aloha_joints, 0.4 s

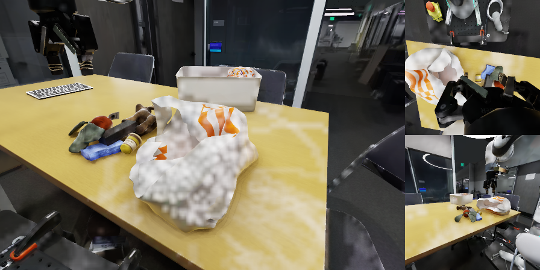R joints 6 -33 15 -146 4 111 15, 334 122 253, -6 -7 -100, -3 100 -7, 83. Camera 52 -302 336, 81 36 -46, 41 -91 1
[0.101, -0.567, 0.254, -2.549, 0.076, 1.929, 0.257, 1.00]

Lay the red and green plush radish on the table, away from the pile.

[0.084, -0.378, 0.326, -2.471, 0.077, 2.052, 0.410, 1.00]
